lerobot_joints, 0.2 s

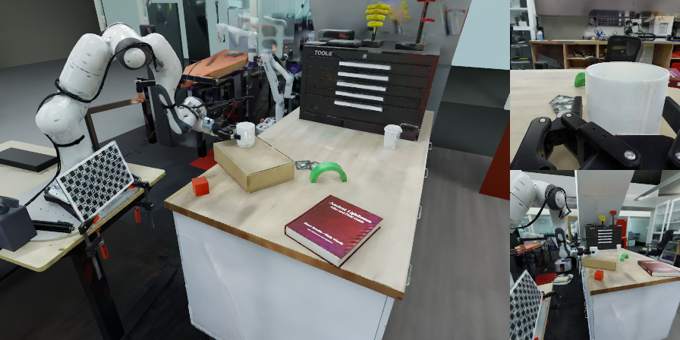R joints 29 36 29 -121 -118 87 -31, 548 379 134, 97 -24 1, -24 -97 0, 88. Camera 998 -764 642, -30 82 -49, 94 34 -1
{"j1.pos": 28.8, "j2.pos": 35.5, "j3.pos": 28.8, "j4.pos": -120.6, "j5.pos": -118.0, "j6.pos": 86.8, "j7.pos": -30.6, "grip.pos": 100}

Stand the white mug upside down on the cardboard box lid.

{"j1.pos": 28.2, "j2.pos": 35.6, "j3.pos": 28.6, "j4.pos": -120.1, "j5.pos": -118.3, "j6.pos": 87.9, "j7.pos": -30.7, "grip.pos": 100}
